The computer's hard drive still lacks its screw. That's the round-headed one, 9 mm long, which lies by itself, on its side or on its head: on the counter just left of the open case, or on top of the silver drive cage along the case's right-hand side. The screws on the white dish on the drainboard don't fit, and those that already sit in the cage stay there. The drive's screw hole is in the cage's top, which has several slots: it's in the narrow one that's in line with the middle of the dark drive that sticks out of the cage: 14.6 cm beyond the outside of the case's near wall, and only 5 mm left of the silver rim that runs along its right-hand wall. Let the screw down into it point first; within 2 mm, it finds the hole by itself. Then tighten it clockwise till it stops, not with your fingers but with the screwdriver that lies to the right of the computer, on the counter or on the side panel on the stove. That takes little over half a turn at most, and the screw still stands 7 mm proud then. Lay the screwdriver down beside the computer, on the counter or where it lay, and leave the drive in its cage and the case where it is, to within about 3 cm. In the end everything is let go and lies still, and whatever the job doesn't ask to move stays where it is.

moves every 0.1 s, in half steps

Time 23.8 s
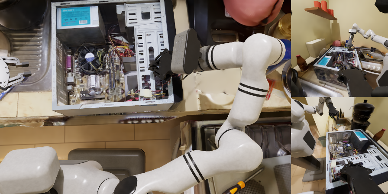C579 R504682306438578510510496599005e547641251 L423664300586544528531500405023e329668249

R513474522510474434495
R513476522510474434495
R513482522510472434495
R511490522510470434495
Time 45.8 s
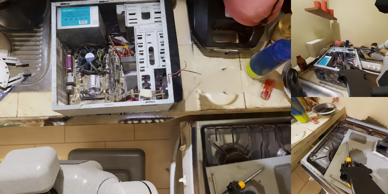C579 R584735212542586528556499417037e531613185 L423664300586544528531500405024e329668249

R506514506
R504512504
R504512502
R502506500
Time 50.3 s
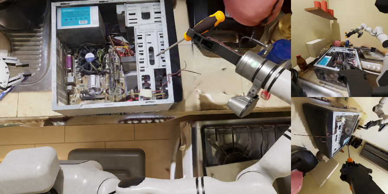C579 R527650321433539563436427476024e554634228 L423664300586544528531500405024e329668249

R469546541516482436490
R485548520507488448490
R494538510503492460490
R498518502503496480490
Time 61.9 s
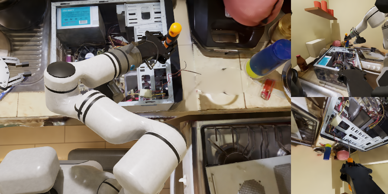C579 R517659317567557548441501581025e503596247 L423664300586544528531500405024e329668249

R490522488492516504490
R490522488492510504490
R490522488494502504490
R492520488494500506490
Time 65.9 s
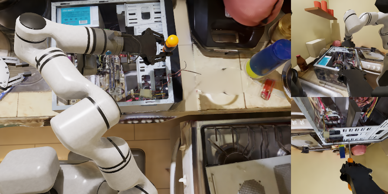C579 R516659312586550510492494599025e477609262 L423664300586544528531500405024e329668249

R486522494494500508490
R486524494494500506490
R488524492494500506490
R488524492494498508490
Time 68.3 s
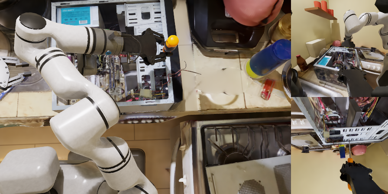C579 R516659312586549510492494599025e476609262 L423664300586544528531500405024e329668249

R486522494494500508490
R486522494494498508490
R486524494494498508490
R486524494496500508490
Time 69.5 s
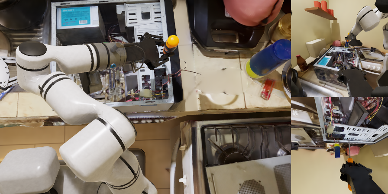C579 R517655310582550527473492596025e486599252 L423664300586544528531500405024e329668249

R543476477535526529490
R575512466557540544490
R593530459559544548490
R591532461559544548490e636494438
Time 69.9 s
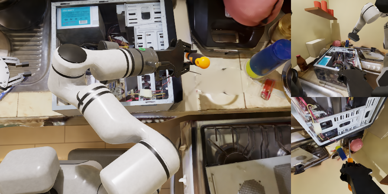C579 R533655304575560526508452587025e503594242 L423664300586544528531500405024e329668249

R583544464559546550490e632510440
R577554468559546550490
R555574478553550550490
R536588487544554553490
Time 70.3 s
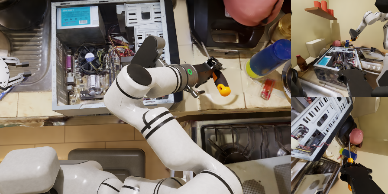C579 R548667298563572528555433550025e524598231 L423664300586544528531500405024e329668249

R528598491540558553490
R526602491542560553490
R522606493543558551490
R520608495542558553490
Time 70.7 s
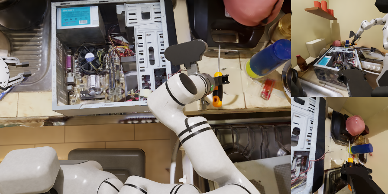C579 R555687297547584528587451498025e533603227 L423664300586544528531500405024e329668249

R512616502533554549490
R506624508523550547490
R500630514517548546490
R502632514517550545490
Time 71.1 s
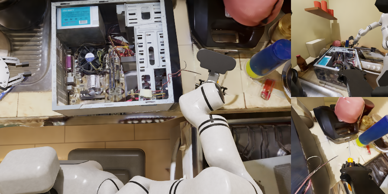C579 R557713299528591529590485459025e534605231 L423664300586544528531500405024e329668249

R502614512511540534490
R502598506505528524490
R500568508506518516490
R498548502502510510490
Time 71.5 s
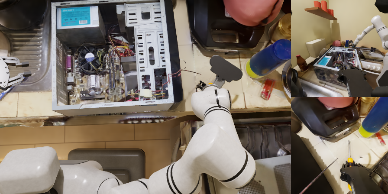C579 R558730300520594529583500444025e533609244 L423664300586544528531500405024e329668249

R496524506502506504490
R500500500500500500490
R500500500500500500490
R498492504
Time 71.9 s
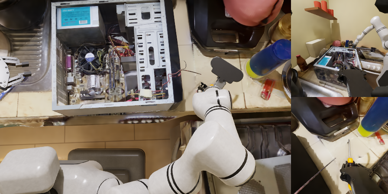C579 R560730298521594527583497444025e533609244 L423664300586544528531500405024e329668249

R498488506
R494492510e500498494
R492496510
R492496510
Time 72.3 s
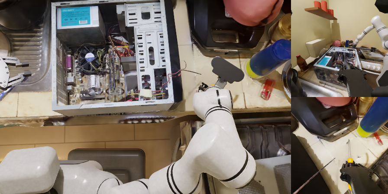C579 R561729298522594527583497444024e533609244 L423664300586544528531500405024e329668249

R494498508
R494498508
R494498506
R496498504
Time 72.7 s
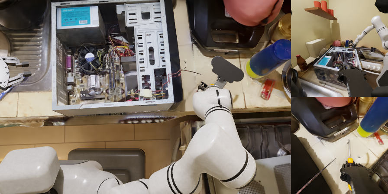C579 R560729299521594528583498444024e533609244 L423664300586544528531500405024e329668249

hold
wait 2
R500498504
R502494506
R504494510
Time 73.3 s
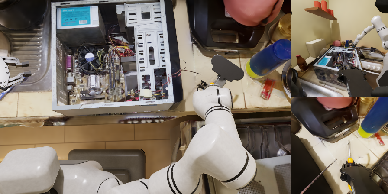C579 R560728300521594528583499444024e533609244 L423664300586544528531500405024e329668249

R506498508
R504500506
R502502506
R502502508
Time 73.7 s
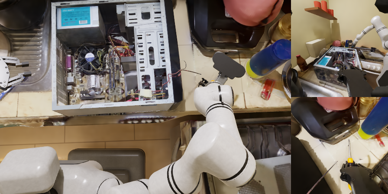C579 R560728302521594528582499443024e534609244 L423664300586544528531500405024e329668249

R502504506
R502506500
R500506498
R500506500
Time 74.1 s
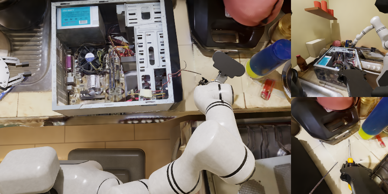C579 R560729302521594528582499443024e533610245 L423664300586544528531500405024e329668249

R500506500
R500506500
R500506500
R500506498
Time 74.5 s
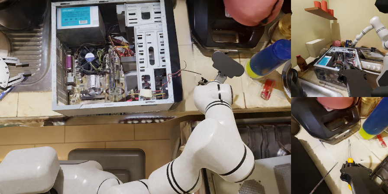C579 R560730303521594528582499443024e533610246 L423664300586544528531500405024e329668249

R502506498
R500508498
R500508498
R500508500
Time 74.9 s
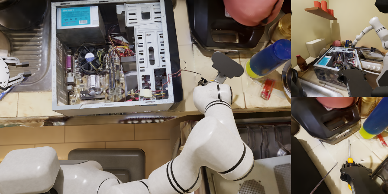C579 R560731303521594528582499443024e533611247 L423664300586544528531500405024e329668249

R500508498
R500500500
R500500500500500500490
hold
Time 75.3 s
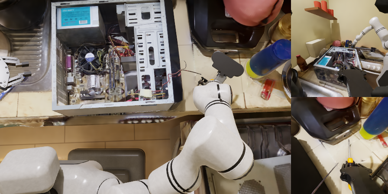C579 R560731303521594529582499443024e533611247 L423664300586544528531500405024e329668249

hold
R500500498500500500516
R500500498500500500516
R500500500500500500514
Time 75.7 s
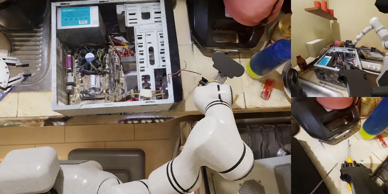C579 R561730303521593529582499443037e533611247 L423664300586544528531500405024e329668249

R498502500
hold
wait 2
R496480498500500500507
R496460494500500500507
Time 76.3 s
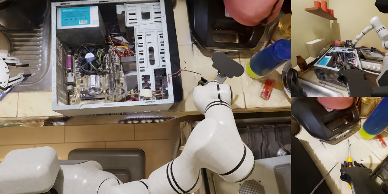C579 R560728303521594529582499443043e533610245 L423664300586544528531500405024e329668249

R498442496500500500505
R498438496
R496428498
R498422498
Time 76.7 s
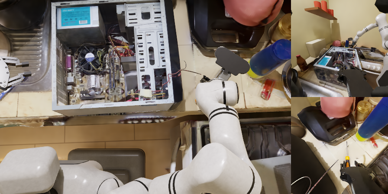C579 R559716301521594527582499443046e534606235 L423664300586544528531500405024e329668249

R496414498
R496410496
R498444500
R502480502
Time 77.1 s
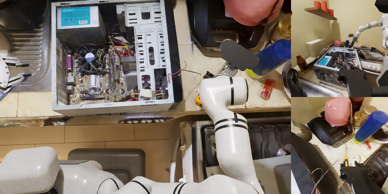C579 R558703300521594528582499443046e536605227 L423664300586544528531500405024e329668249

hold
hold
hold
hold
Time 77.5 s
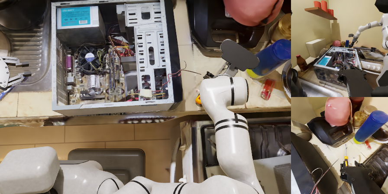C579 R558703300520594528582499443046e536605227 L423664300586544528531500405024e329668249

hold
hold
hold
hold
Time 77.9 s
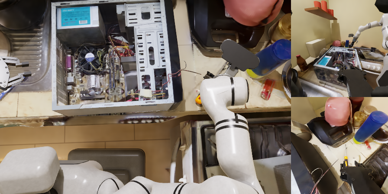C579 R558703300521594528582499443046e536606227 L423664300586544528531500405024e329668249

hold
hold
hold
hold
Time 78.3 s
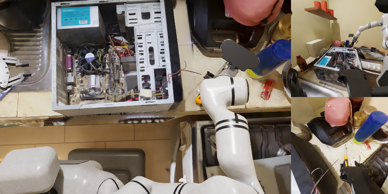C579 R558703300521594529582499443046e536606227 L423664300586544528531500405024e329668249

done
